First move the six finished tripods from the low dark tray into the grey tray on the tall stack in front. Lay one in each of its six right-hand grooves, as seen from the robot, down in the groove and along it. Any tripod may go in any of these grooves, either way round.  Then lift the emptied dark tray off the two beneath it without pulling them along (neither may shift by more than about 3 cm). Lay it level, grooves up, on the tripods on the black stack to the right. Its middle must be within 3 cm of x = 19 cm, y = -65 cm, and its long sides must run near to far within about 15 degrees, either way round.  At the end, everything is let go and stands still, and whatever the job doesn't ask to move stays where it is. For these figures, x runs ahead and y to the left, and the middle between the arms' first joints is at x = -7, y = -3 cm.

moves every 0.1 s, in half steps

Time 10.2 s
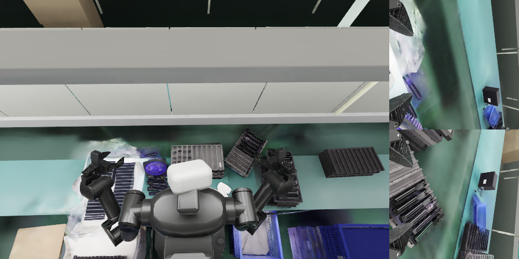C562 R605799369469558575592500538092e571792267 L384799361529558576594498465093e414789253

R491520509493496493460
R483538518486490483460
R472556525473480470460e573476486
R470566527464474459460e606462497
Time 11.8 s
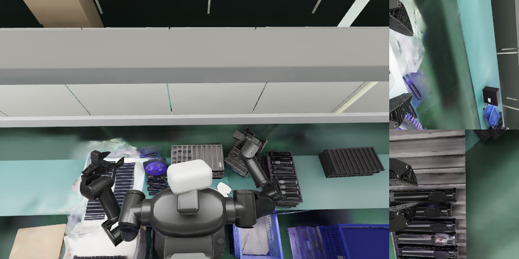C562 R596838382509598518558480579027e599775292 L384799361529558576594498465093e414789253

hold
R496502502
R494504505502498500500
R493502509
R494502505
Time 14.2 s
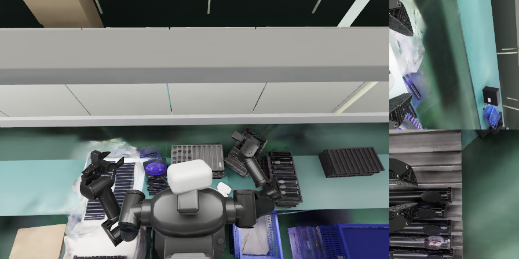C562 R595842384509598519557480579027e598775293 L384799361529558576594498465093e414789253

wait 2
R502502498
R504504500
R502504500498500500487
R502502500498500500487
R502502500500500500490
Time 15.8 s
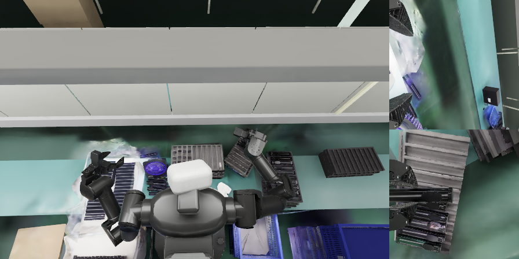C562 R593819383504598518541482589025e610763293 L384799361529558576594498465093e414789253

R467394495504436498490
R449410488502436500490
R438420483502436498490
R424438479504436498490e526446502
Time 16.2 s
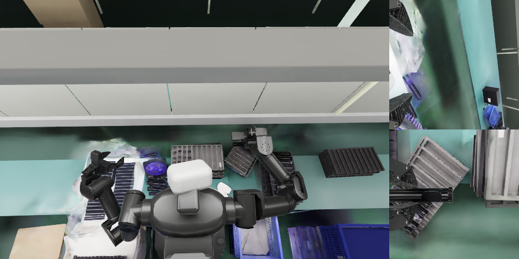C562 R580800380495598519488480597025e618751291 L384799361529558576594498465093e414789253

R414450477504436500490e519452510
R409468474502434498490
R405480474502436500490
R399490473500436500490
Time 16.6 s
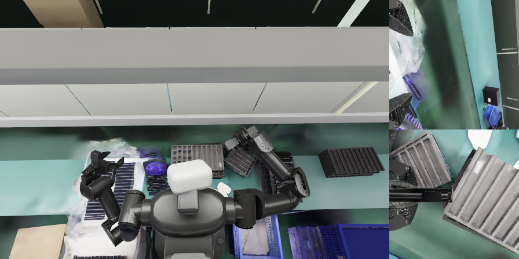C562 R561794374487598515444480580025e619747295 L384799361529558576594498465093e414789253

R399496473500434500490e480504546
R399498475502434500490e476500552
R402498477502436500490
R399500475500436500490
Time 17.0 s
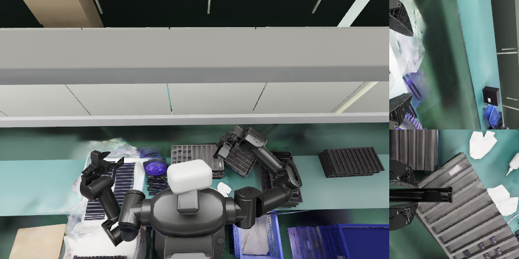C562 R541795367481598508413480545025e612749306 L384799361529558576594498465093e414789253

R400500477500436500490
R395498475502436500490e444498575
R391498473502436500490e439488578
R391498471502458498490
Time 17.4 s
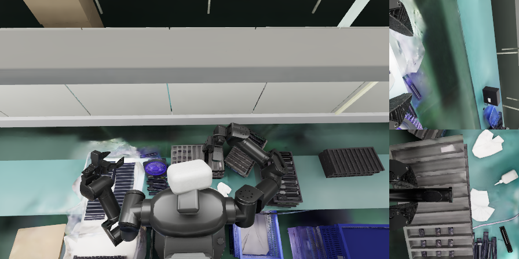C562 R519795362480598499402480503025e600751319 L384799361529558576594498465093e414789253

R387500470500478500490
R418510475500490500490
R451518486e482486522
R479512494e501478512
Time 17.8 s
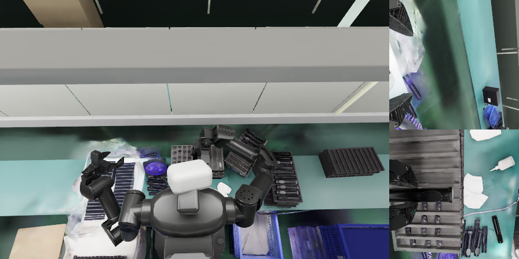C562 R504798357480598497402480497025e591753326 L384799361529558576594498465093e414789253

hold
R502498502
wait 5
R498516504
R497534508
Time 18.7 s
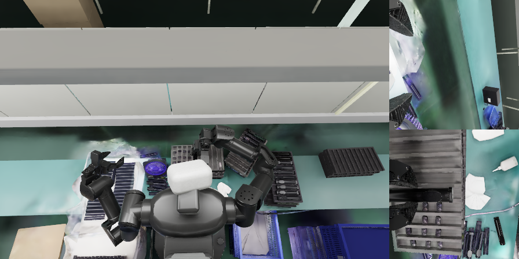C562 R504799358480598499402480497025e591751326 L384799361529558576594498465093e414789253

R496540502
R498536498e510482503
R498526498e515472507
R506516501
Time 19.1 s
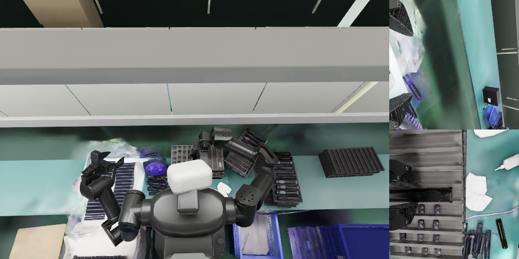C562 R503805358480598498402480497025e592750327 L384799361529558576594498465093e414789253

R502508500500502500514
R502504500500502500505
hold
hold
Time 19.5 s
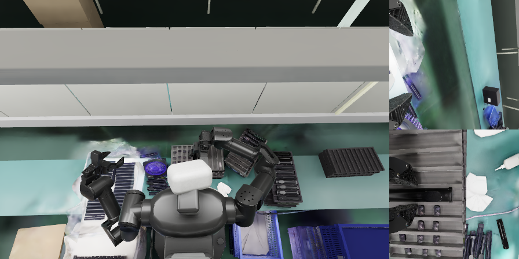C562 R503806359480598499402480497030e593749327 L384799361529558576594498465093e414789253

hold
hold
R500486498
R502472500
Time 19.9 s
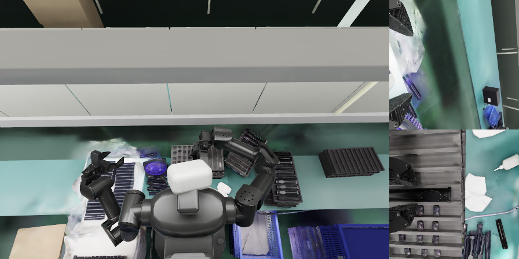C562 R504805358480598498402480497030e594748327 L384799361529558576594498465093e414789253

R525452510502502502500e526458502
R550440516502506500500e544444494
R581460529502532500506
R595486532500552500506
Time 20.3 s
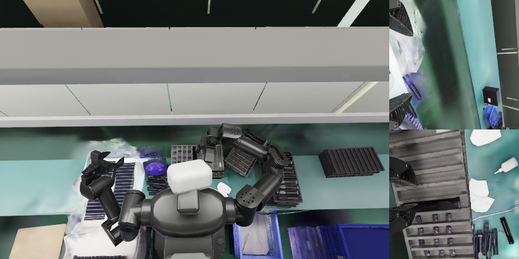C562 R515796362480598502403480513032e602741323 L384799361529558576594498465093e414789253

R601500527500560500505
R592500522500562502500
R592500520500562500500
R590500522500560500500
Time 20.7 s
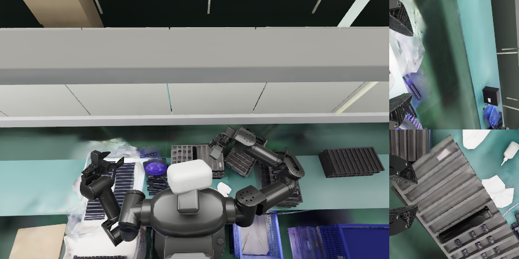C562 R535796368482598511419479555035e615737309 L384799361529558576594498465093e414789253

R588500522500560502491
R590500522498562502491
R590500520498562500493
R590500522500562500500
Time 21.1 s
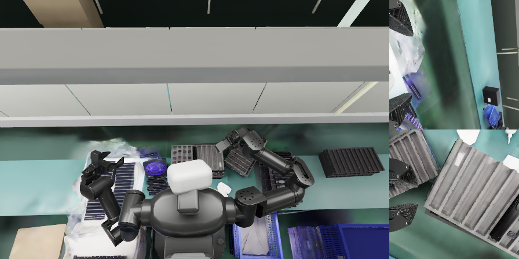C562 R555796373488598517453479586027e621733301 L384799361529558576594498465093e414789253

R588500522500562500500
R590502522500562500500
R588506524500560502500
R588512524498562502500
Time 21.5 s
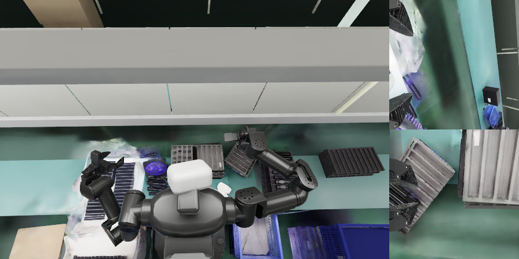C562 R574797378496598521497479598027e623732298 L384799361529558576594498465093e414789253

R588522524498562500500e493524507
R580532525500562502500e487534513
R574552522498562502500
R570562522498562502500
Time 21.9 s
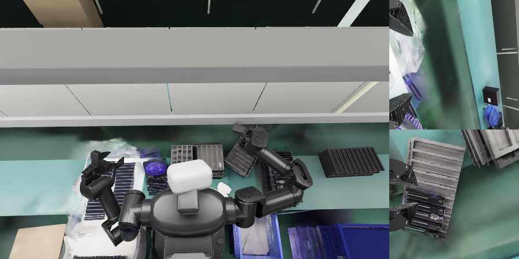C562 R591804383506598520542479588027e620738300 L384799361529558576594498465093e414789253

R560588521498544502500
R554610519498528500500
R539620511498516500500
R521618506
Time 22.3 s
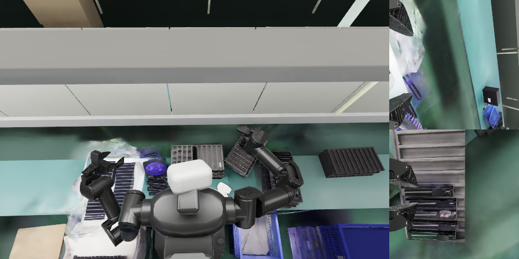C562 R601825388509598520557479580027e615748302 L384799361529558576594498465093e414789253

R510588499
R506560495e481538494
R500526502e488524497
R498512496
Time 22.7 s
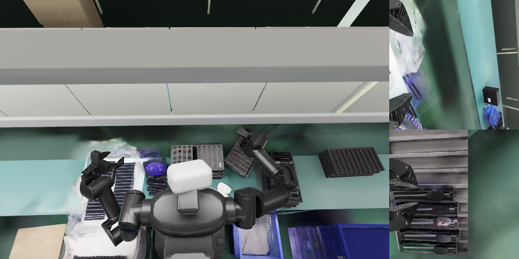C562 R602835388509598519557479579027e612754301 L384799361529558576594498465093e414789253

hold
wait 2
R500516502
R500532502
R500536500
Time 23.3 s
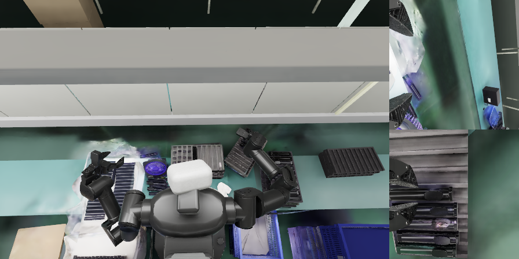C562 R602838388509598519557479579027e611756301 L384799361529558576594498465093e414789253

R502530502
R502520504
R502514502
R500508502498500500487
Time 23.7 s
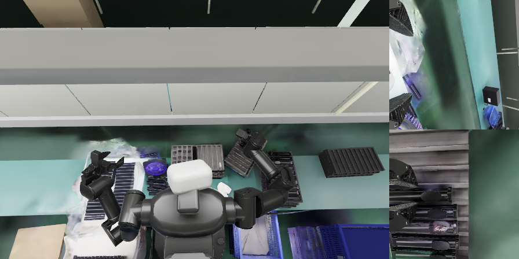C562 R603842389509598519557480579027e610758301 L384799361529558576594498465093e414789253

R500504500498500500487
R500502500500500500490
R500502500500500500490
R500502502500500500490
R500488502
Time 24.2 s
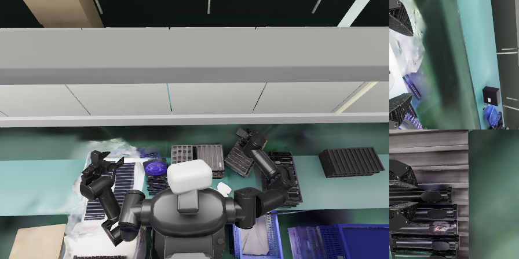C562 R602842389508598518558481579025e610757302 L384799361529558576594498465093e414789253

R500472500
R500432502502498500490
R500402504502496498490
R497382506504472498490
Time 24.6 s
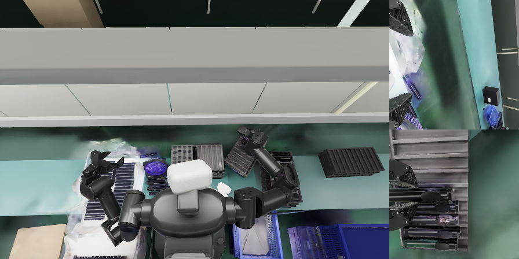C562 R602831388508598517557481580025e613752302 L384799361529558576594498465093e414789253

R486376503502448500490
R480384496502440498490
R467396493504438498490e533444465
R448412482502436498490e523458470
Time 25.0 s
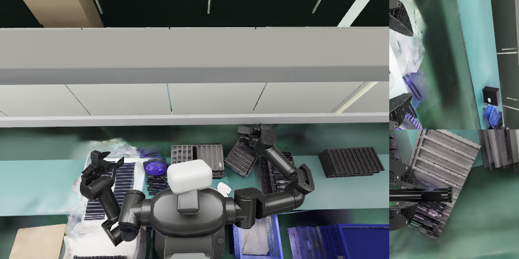C562 R595806387499598520513480597025e622737295 L384799361529558576594498465093e414789253

R440422479502436498490
R421442473502436500490
R415452473502436500490
R405470468500434500490
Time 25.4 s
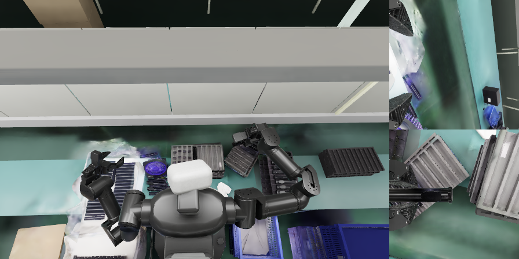C562 R580796381491598518471480594025e624732293 L384799361529558576594498465093e414789253

R403480472502436500490
R399494469502436500490
R399500469502436500490
R399502469502434500490
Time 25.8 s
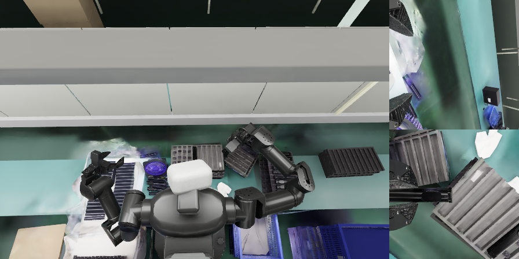C562 R557794373483598512426480564025e620738299 L384799361529558576594498465093e414789253

R399500471502434500490
R399500471500436500490
R399500471500436500490
R395500469500436500490
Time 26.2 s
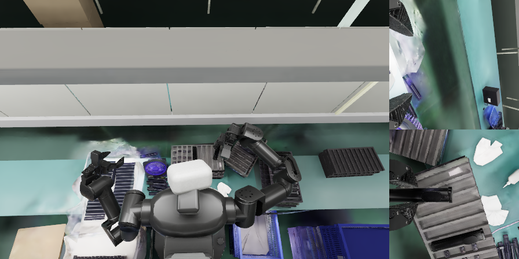C562 R536794366480598503405480522025e611745311 L384799361529558576594498465093e414789253

R391500469500438500490
R387506468500460502490e441506563
R387510466500480502490e448500551
R427522474502490498490
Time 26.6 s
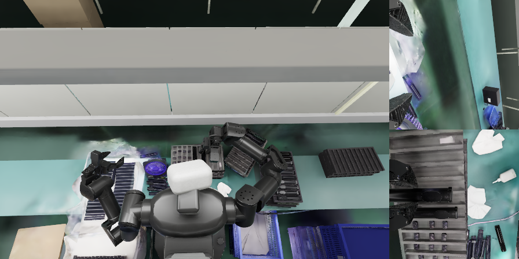C562 R515796360480598498402480498025e600748322 L384799361529558576594498465093e414789253

R461532485
R488522495e498494504
R496508496e504488504
R502498502
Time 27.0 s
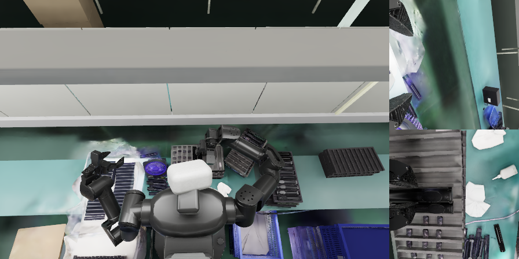C562 R512800359480598498402480497025e598748324 L384799361529558576594498465093e414789253

hold
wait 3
R500514500
R500528500
R502532498
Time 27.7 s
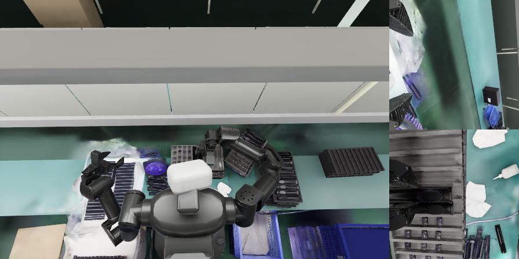C562 R511803359480598498402480497025e598748323 L384799361529558576594498465093e414789253

R502528498e506488501
R500520500e506482503
R506514503
R502506504502500500514
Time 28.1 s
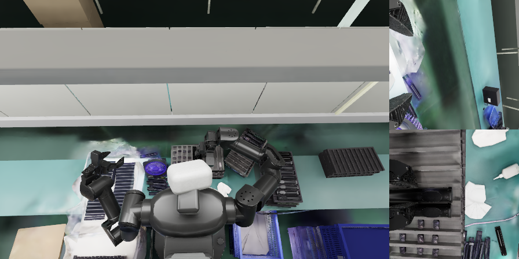C562 R511806358480598498402480497026e599747324 L384799361529558576594498465093e414789253

R502504502500500500505
hold
hold
hold
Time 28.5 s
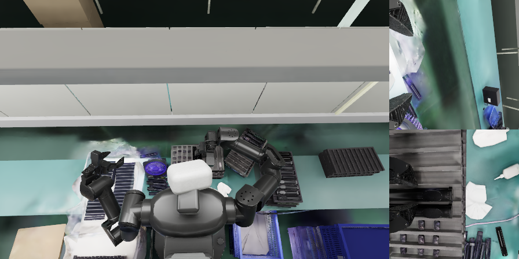C562 R511806359480598498402480497030e599747324 L384799361529558576594498465093e414789253

hold
R500486500
R500472500
R523450512502504500500
R546438522502508500500e535450491
